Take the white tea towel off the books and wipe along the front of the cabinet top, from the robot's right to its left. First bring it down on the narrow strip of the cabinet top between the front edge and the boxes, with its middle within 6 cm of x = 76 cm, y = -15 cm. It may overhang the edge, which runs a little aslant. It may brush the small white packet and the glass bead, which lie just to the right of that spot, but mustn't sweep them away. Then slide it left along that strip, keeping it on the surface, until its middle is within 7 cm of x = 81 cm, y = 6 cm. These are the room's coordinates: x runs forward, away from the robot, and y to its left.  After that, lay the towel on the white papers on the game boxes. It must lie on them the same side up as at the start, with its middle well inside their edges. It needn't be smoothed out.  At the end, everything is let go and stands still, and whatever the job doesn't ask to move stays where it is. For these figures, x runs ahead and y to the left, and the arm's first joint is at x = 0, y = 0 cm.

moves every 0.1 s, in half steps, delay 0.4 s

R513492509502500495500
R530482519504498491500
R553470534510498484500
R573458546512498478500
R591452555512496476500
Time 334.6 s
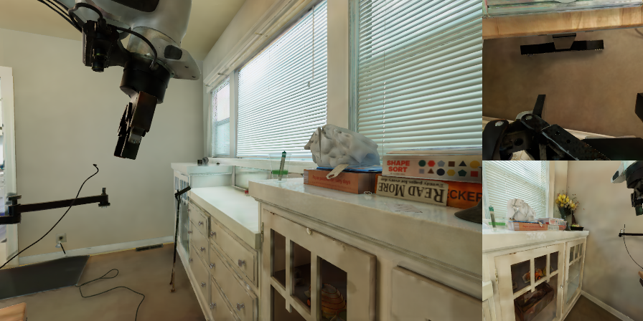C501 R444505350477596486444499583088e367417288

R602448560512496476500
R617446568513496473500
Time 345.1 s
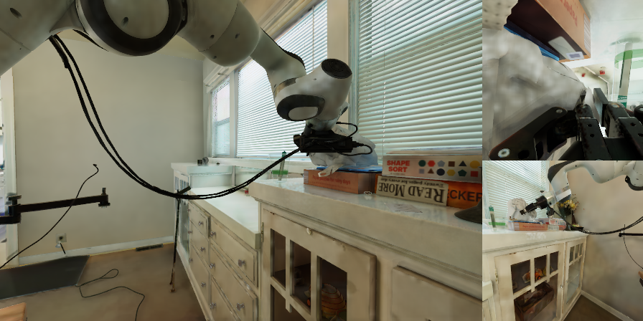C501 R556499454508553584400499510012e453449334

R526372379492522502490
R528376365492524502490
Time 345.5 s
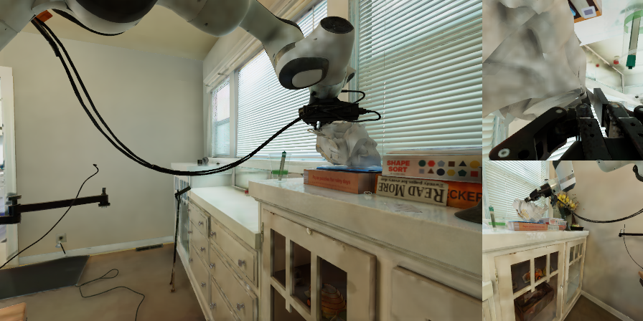C501 R560481447515553584402500518012e449442331

R537428338491526505490
R536464345493522504490
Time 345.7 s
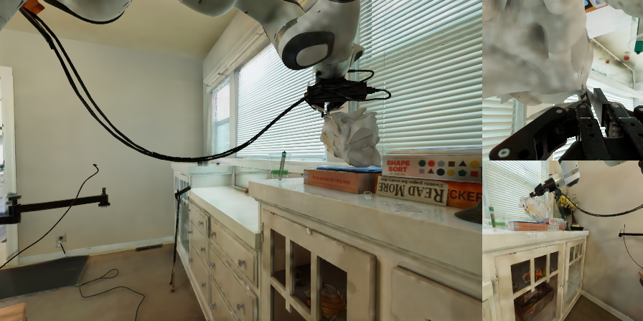C501 R564470439520553582403501524012e446438329

R534514355493518504490
R535550361494514505490
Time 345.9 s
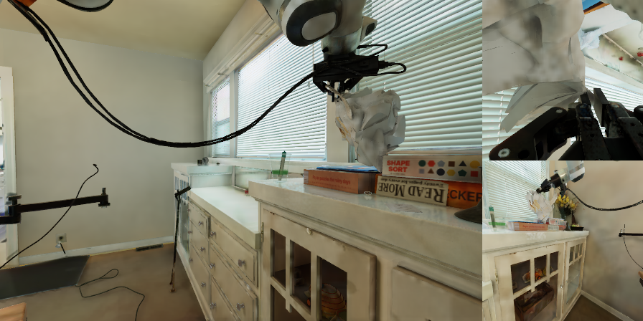C501 R568460427527554580405501531012e443434325

R526572388496510504490
R517576415498504501490
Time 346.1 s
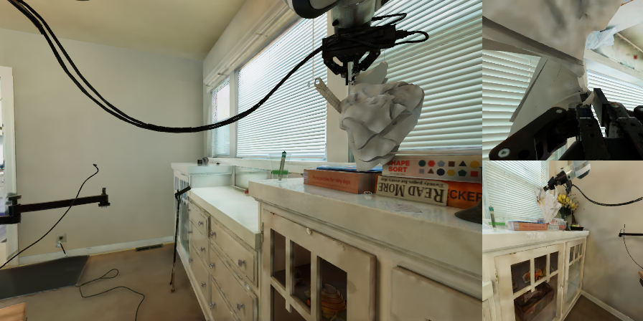C501 R574451410534556576409501541012e440430321

R496568471
R481554516
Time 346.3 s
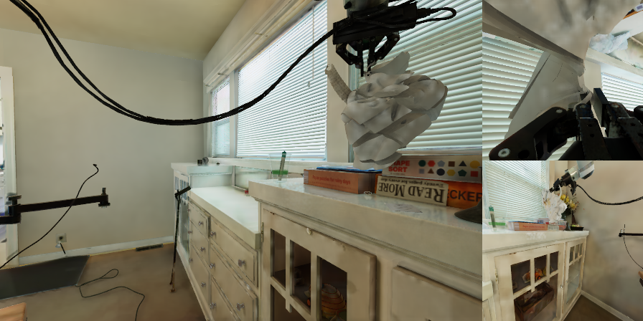C501 R577450401538557573411501545012e439429318

R467544555501496493490
R455540574501496493490
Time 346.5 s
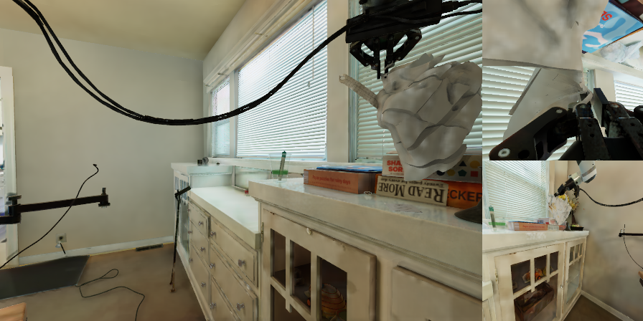C501 R581455389540559570413500550012e439428315

R443540583501496493490
R435544580499496494490
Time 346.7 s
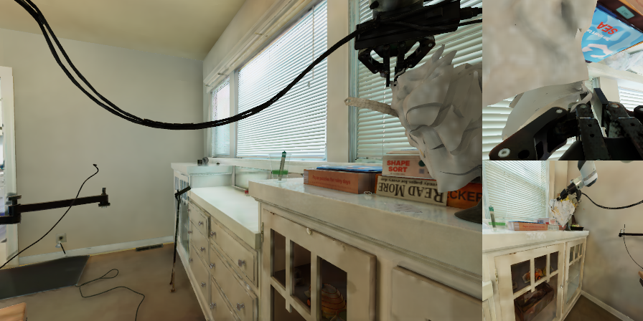C501 R582462383540560569414498551012e439428314

R430556583498496492490
R423566586498496492490
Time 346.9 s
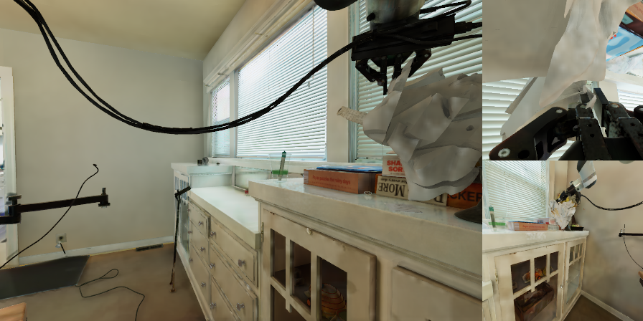C501 R581467385540560569414497551012e439428314

R415586599498496492490
R408604607498496492490
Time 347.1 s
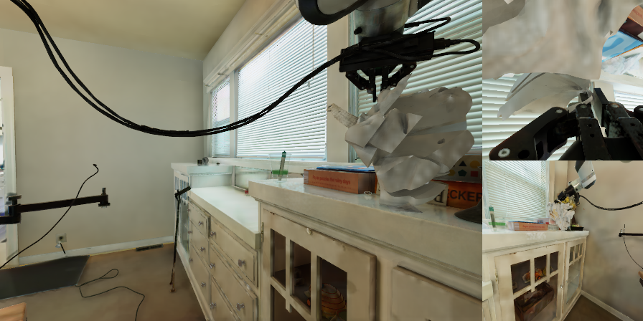C501 R577470391539560570414497551012e437427315

R409616609498496492490
R413620607496496493490
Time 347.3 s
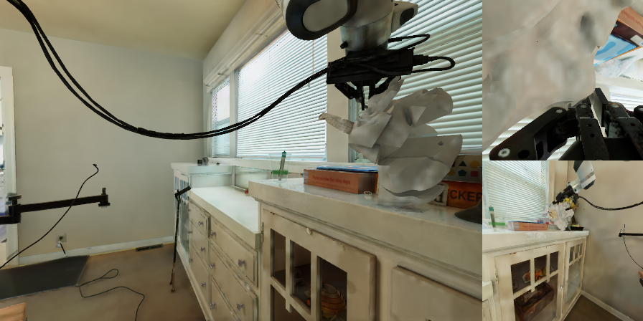C501 R574473395539560570414497551012e436426316

R429606594496496493490
R446592583498496492490
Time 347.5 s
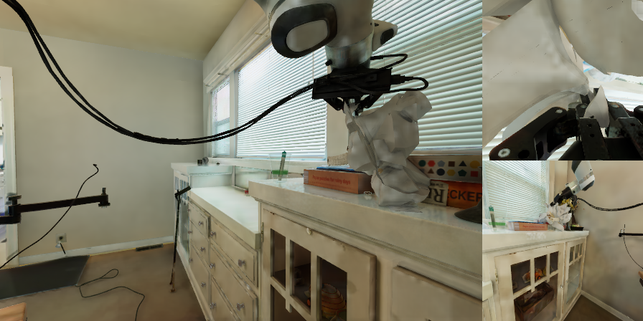C501 R568481403539559570414497551012e433425318

R469556558498496492490
R488528538500496491490
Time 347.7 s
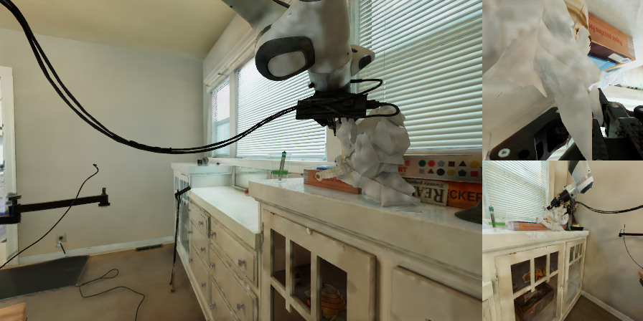C501 R561490410539559570414497551012e433425321

R499504525500498491490
R502494521501498493490
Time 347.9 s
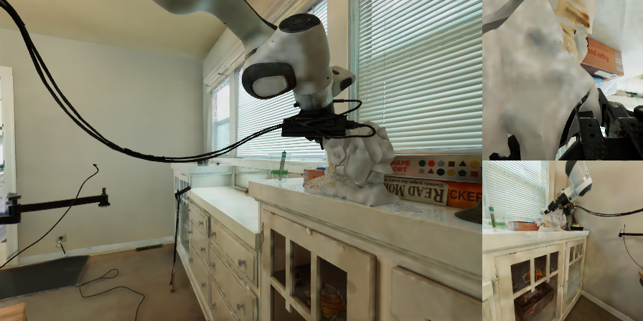C501 R555499416539560570414497551012e433425322

R502492521501496493490
R500492522501496493490
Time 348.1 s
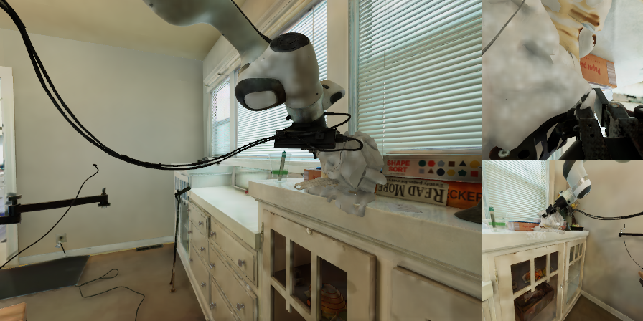C501 R553503419539560569414497551012e434426324

R499492521501496493490
R502494517
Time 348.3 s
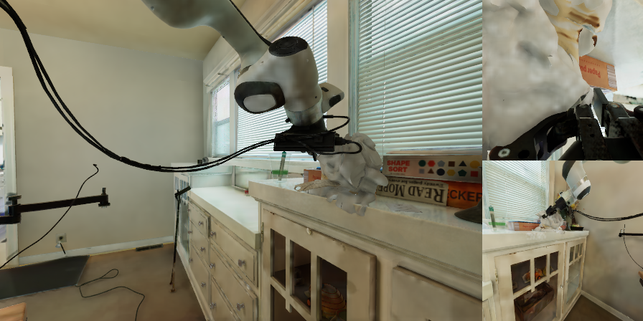C501 R553505420539561569414498551012e434427324

R505498509
R508500503
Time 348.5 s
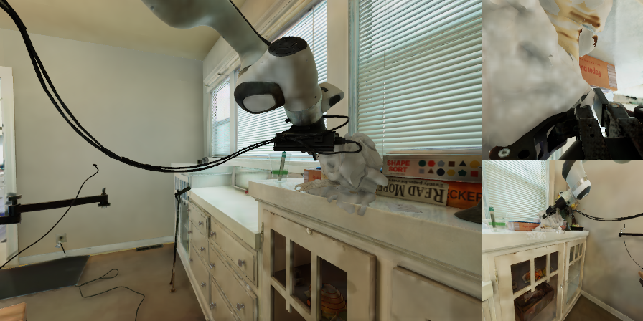C501 R553505420540560569414499551012e434427324

R509500500
R506500499
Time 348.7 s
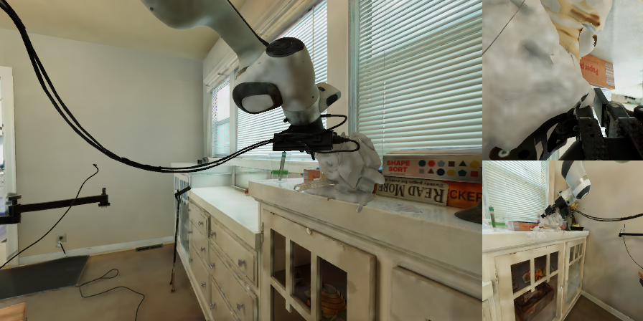C501 R552504421540560569413500550012e434427324

hold
hold
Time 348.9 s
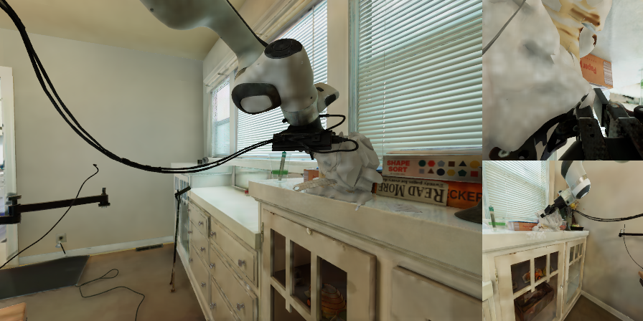C501 R552504423540559570413501549012e435427324

R496498502
R496498502
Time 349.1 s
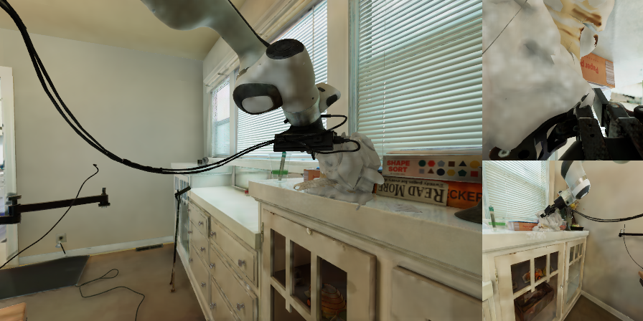C501 R553504422541559570413501550011e435427324

hold
hold
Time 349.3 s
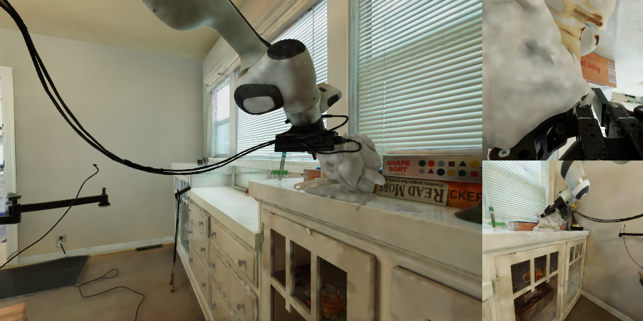C501 R553504422541559570413501550011e436428324

hold
R488506513
R479514529
R467520546
R460528558500504500490
R453526566
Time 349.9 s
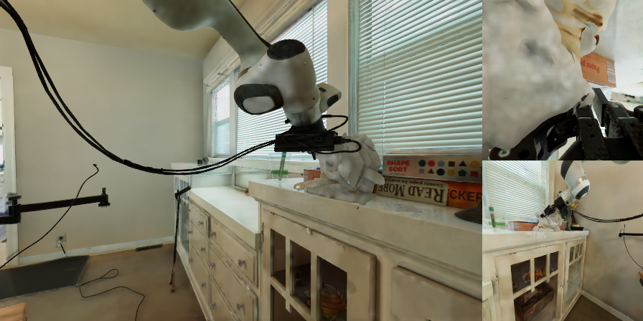C501 R553504423540559570413501550011e436428324

R450522570
R444516575
